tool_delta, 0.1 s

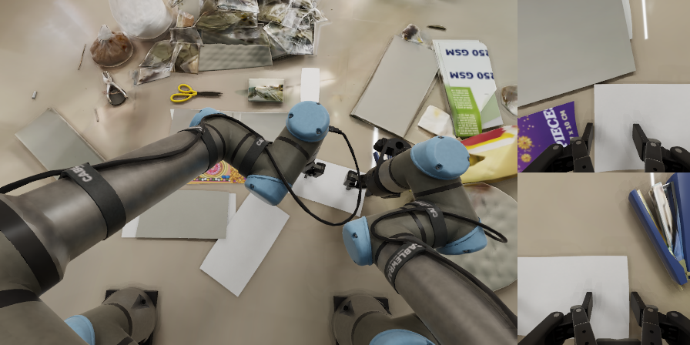R 271 695 132, -7 100 2, 94 7 -32, 55. L 93 694 188, 7 100 -2, 94 -7 -32, 56. Camera 709, -3 97 26, 100 3 0

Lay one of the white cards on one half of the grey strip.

R498500502500500500501 L500500502500500500499
